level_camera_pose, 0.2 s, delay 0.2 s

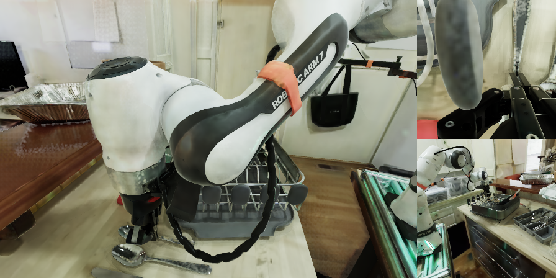R -106 371 292, 0 99 13, -11 13 -99, 6. Camera 397, 2 44 90, 100 -3 0
R474593323500599513489513401006

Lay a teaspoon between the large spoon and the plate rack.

R473594323500599514487514402000
